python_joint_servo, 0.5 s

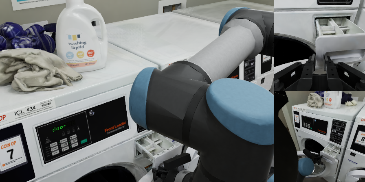R joints -248 -6 116 -59 32 -226, 430 -145 30, 91 1 -42, 1 -100 0, 17. Camera -271 348 797, 77 -44 -46, -50 -87 0
arm.servo_j([-4.325, -0.111, 2.026, -1.023, 0.567, -3.952])
arm.gripper.move(0.017)

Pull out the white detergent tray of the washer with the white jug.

arm.servo_j([-4.360, -0.099, 2.028, -0.993, 0.549, -4.000])
arm.gripper.move(0.008)
